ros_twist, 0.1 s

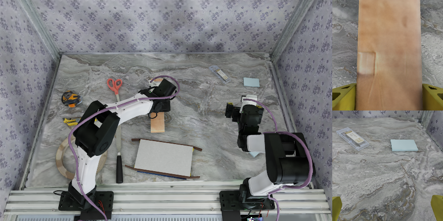R 377 -335 85, 88 -20 -43, -19 -98 8, 93. L 407 41 54, 52 1 -86, 3 -100 1, 59. Camera -144 3 971, 49 0 -87, 0 -100 0

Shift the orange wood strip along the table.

right_twist: {linear: {x: 0.000, y: 0.000, z: 0.000}, angular: {x: 0.00, y: 0.00, z: 0.00}}
right_gripper: {position: 0.093}
left_twist: {linear: {x: 0.017, y: -0.090, z: -0.022}, angular: {x: 0.04, y: 0.05, z: 0.01}}
left_gripper: {position: 0.019}
